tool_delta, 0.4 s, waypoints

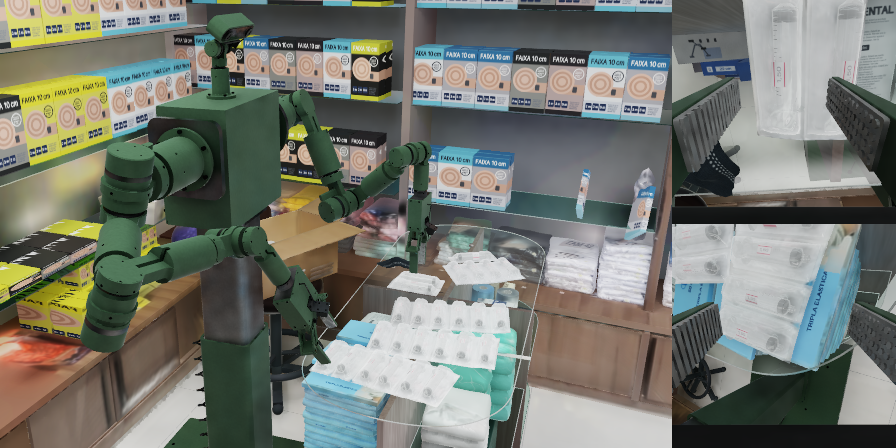R -14 761 1317, 40 85 35, -14 43 -89, 85. L 239 803 1846, 0 100 0, -42 0 -91, 62. Base. Camera 858, 0 34 94, 100 0 0

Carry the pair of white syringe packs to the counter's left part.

R500500500500500500500 L506495518500499501486 B500500500
